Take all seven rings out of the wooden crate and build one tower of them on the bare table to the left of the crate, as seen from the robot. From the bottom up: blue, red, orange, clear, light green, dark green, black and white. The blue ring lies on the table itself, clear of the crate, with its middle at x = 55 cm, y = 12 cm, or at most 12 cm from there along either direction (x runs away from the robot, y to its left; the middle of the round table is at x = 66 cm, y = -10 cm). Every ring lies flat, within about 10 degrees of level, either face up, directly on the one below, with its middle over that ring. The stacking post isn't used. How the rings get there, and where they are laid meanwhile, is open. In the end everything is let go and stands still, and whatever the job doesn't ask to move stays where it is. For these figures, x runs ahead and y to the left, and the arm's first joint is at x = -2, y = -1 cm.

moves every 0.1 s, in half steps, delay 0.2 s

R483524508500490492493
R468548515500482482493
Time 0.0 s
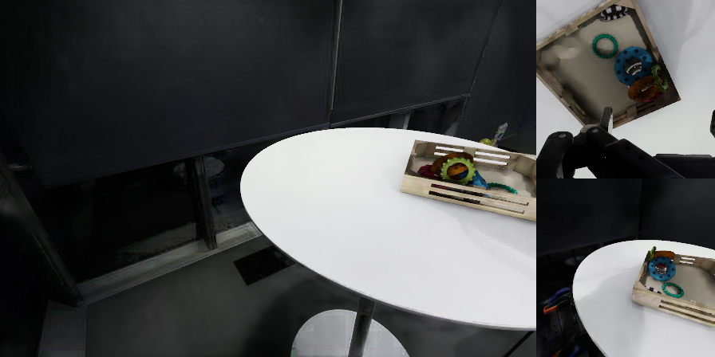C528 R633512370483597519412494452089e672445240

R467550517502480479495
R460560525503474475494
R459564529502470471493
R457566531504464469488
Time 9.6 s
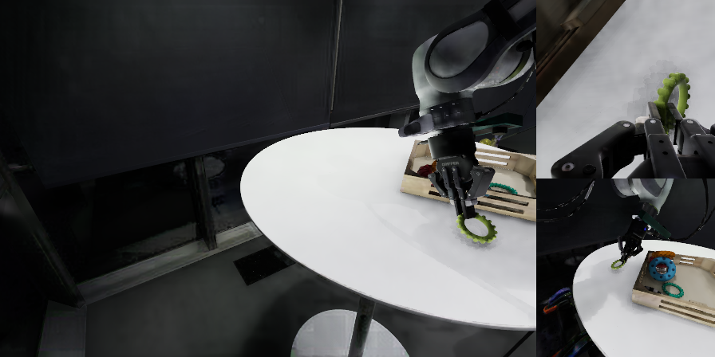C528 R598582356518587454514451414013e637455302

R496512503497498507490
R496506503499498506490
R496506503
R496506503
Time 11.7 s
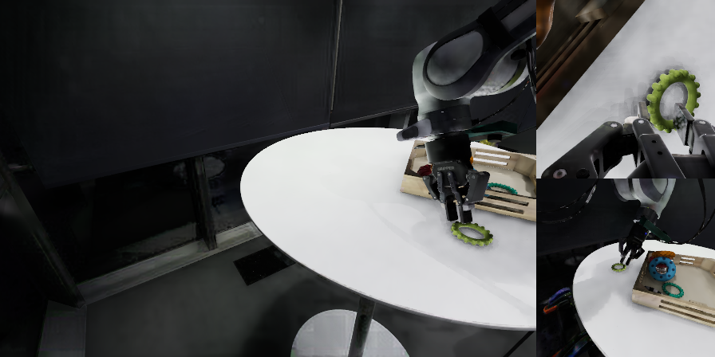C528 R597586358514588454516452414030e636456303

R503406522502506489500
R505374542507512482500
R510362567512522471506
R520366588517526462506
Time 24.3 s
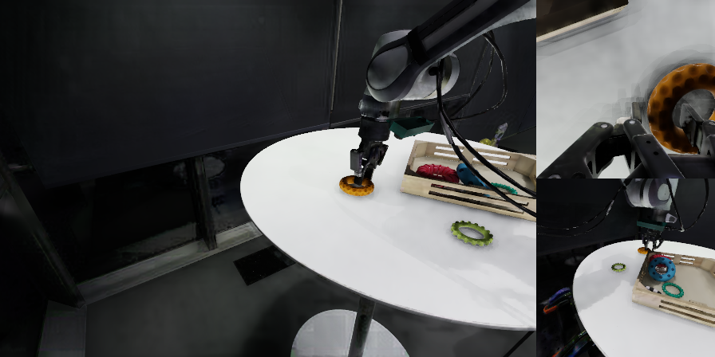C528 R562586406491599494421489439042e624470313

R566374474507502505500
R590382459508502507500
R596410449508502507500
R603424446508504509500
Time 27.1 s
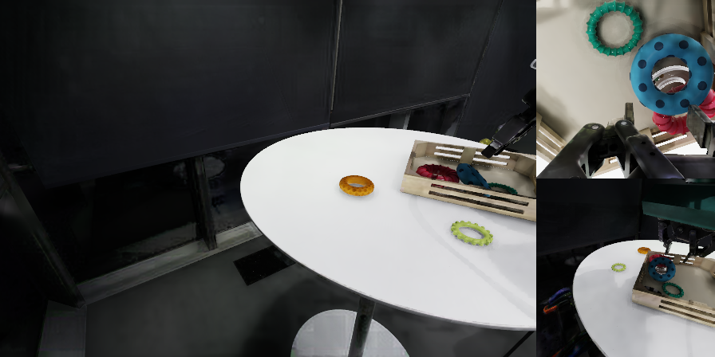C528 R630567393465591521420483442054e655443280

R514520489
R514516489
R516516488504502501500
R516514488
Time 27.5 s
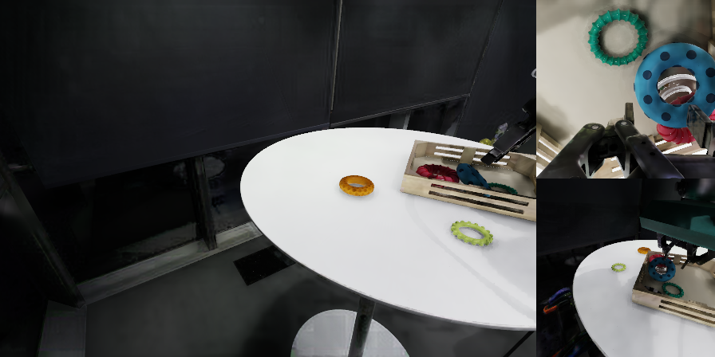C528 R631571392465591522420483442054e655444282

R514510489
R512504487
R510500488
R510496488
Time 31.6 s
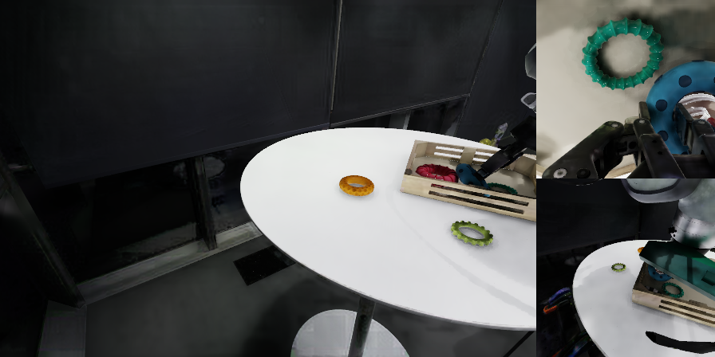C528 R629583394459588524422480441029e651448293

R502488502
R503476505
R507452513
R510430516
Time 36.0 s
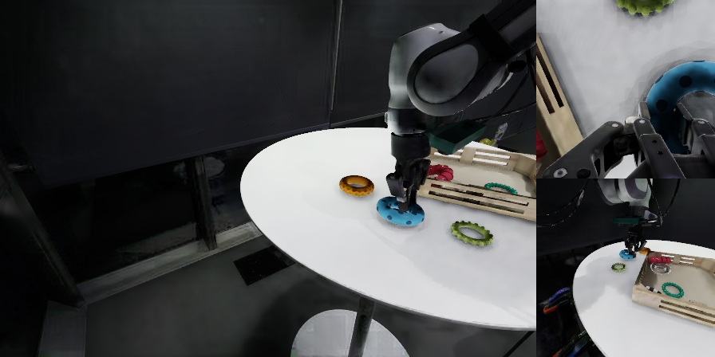C528 R577587373512599488419502442028e629456299

R501502506507504494490
R501502506507504494490
R501502504507502494490
R501500504505502495490
hold
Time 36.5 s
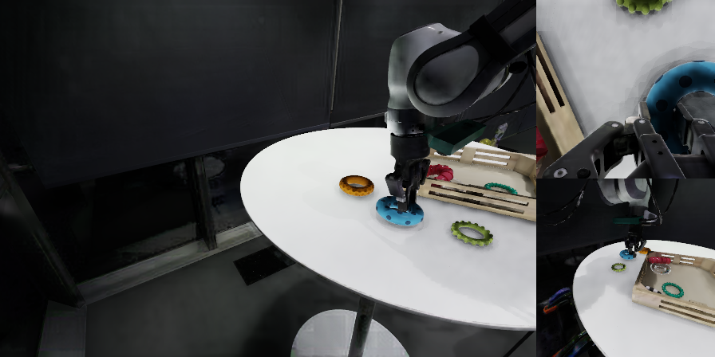C528 R577587373513599489418504442028e629456299

hold
hold
hold
hold
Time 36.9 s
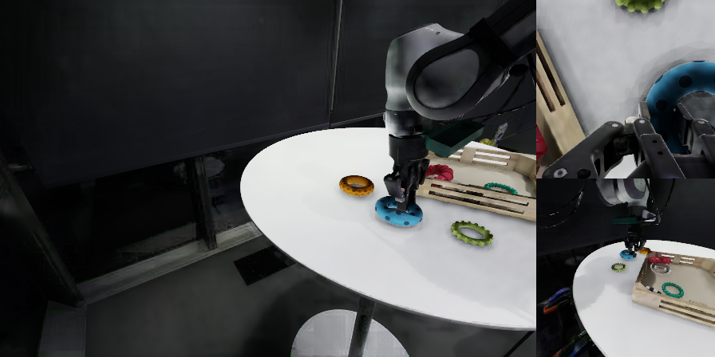C528 R577587374514599491418507443028e628456298

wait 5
R502500498500500500517
R502500498500500500517
R502500498500500500517
R500498498500500500510
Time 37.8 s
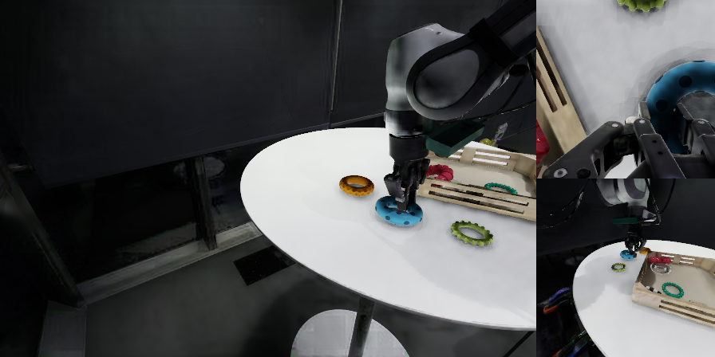C528 R577587374515599491418507443035e628456298

R498474500
R496452501
R500410508
R506374509498502498500
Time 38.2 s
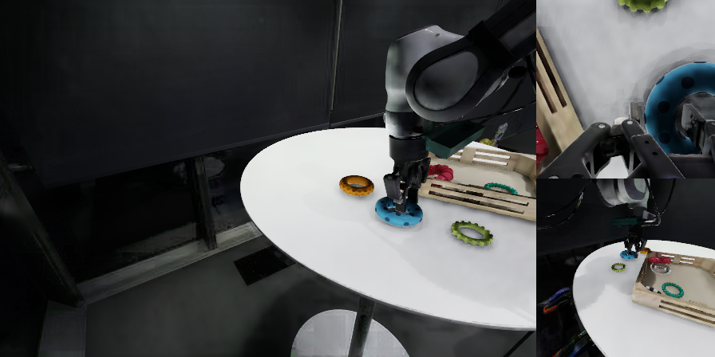C528 R577587374514599491418507443045e628456298

R528354527497506496500
R550352543497508495500
R568392553497508495506
R577432557495506495506
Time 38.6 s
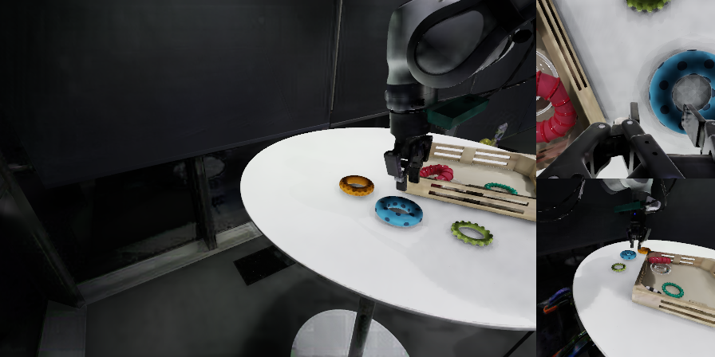C528 R578570379515598492416509446045e631454296

R581468557495504495500
R559486539493500497500
R555502540493500497500
R554510544493500495500
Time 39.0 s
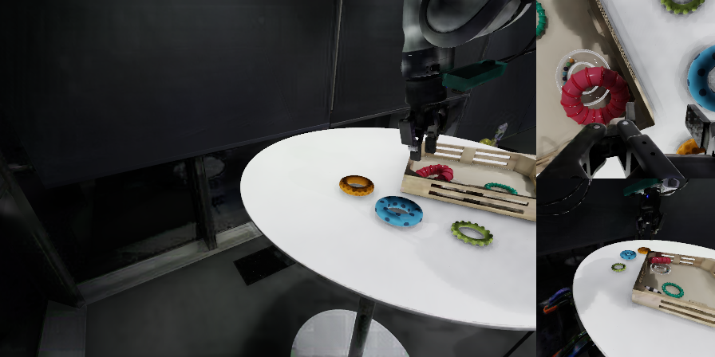C528 R590562388517598492414511450052e634453296

R559516549495502495500
R552514542495500497500
R545514538493500497500
R537514531
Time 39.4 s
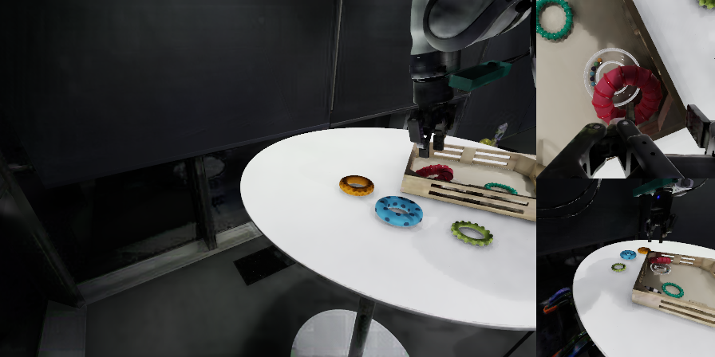C528 R598564395519598491413512452052e635454299

R530512528
R528512525
R523508522496498499500
R518506519
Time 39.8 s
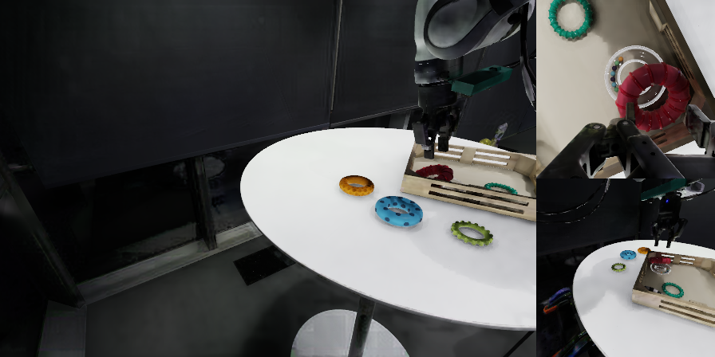C528 R604567399520597490413513453052e635456302

R514504518
R513502516
R513502516
R515502515
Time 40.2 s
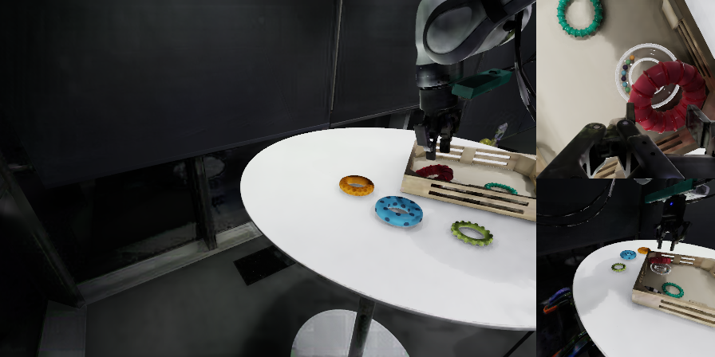C528 R606569401521597489412513454052e635457304

R511502512
R506500509
R504498507
R501496506
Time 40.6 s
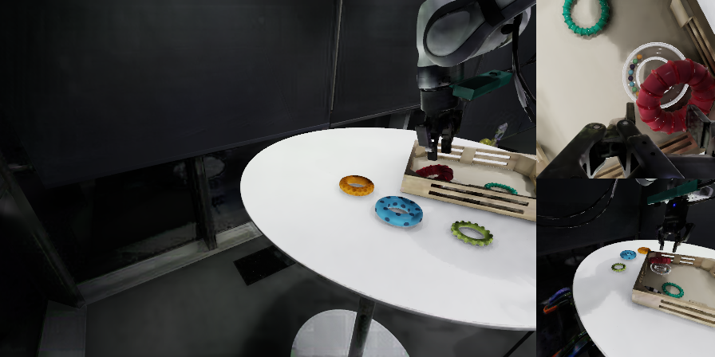C528 R608570402521597489412514454052e635458305

R501494506
R501496504
hold
hold
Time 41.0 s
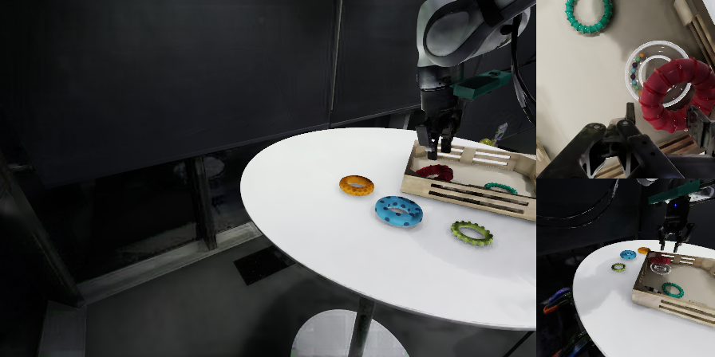C528 R608570403521597489413513452052e635458305

R495500495
R495500495
R497498495
R499498496
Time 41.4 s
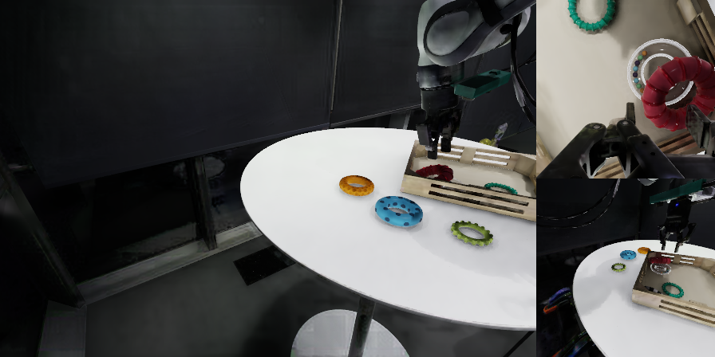C528 R608570403520597489413513452052e635459306

hold
hold
hold
hold
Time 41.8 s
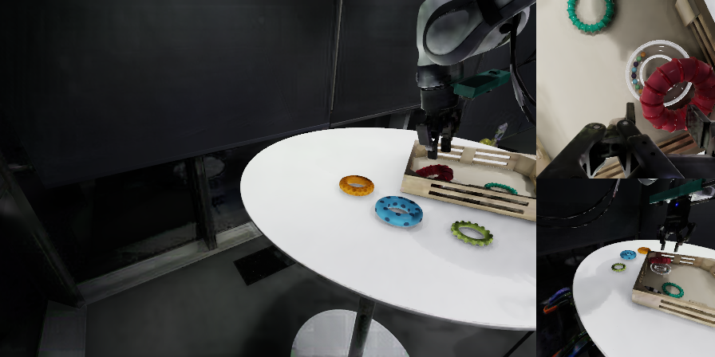C528 R608570403520597488413512452052e635459306

hold
R502522498502504498500
R508542498503504495500
R511558496503504495500
R514566497505504495500
R512554500505504497500
R513540501507504496500
R511522504508502498500
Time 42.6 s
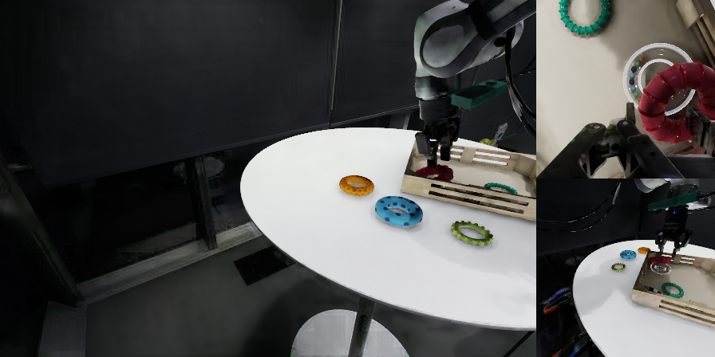C528 R609577402522597486413513452052e634461308

R509510506508502498500
R509504506508502498494
R507504505508502498494
R507504505508502498486
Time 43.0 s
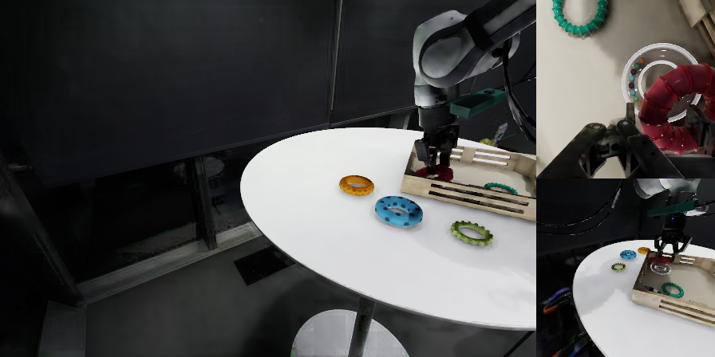C528 R610580402522597486413513452050e634461309

R507504505508502498491
R509502502505502497460
R508500498505500497465
R505496497504500497468
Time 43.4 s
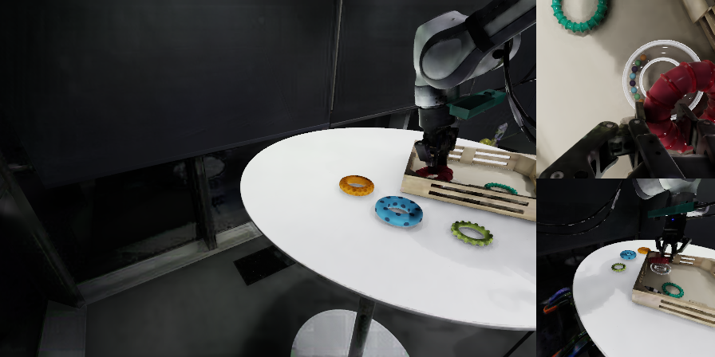C528 R610580402521597488413513453033e634461309

R501496496502500498471
R501496496500500498471
R500496498500500500471
R504484501
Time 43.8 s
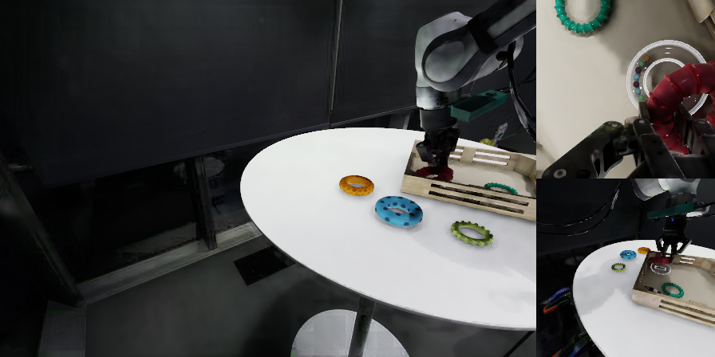C528 R611580402522597489413515454029e634461308

R507474505
R514456507
R518442508
R514414499498498502490
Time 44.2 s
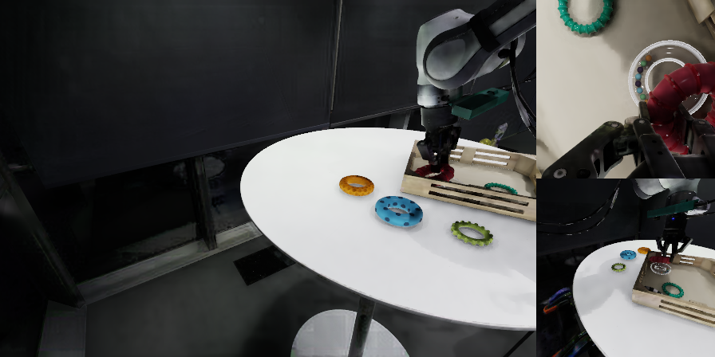C528 R611578403522597490412515455029e635460307

R506388491498498509490
R475380466501496516490
R447382444503496522490
R427414423501494526490
